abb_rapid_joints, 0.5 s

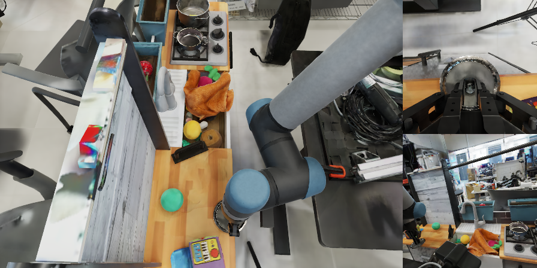R joints -161 -39 103 -153 -90 199, 522 324 135, -1 -1 -100, 0 100 -1, 15. Camera 600 450 886, 3 -44 -90, -100 -7 0
MoveAbsJ [-160.6,-39.5,102.9,-153.3,-90.2,199.3], vmax, fine, tool0;
g_MoveTo 15.2;

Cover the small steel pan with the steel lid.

MoveAbsJ [-160.5,-42.3,103.6,-151.0,-90.2,199.4], vmax, fine, tool0;
g_MoveTo 0.0;
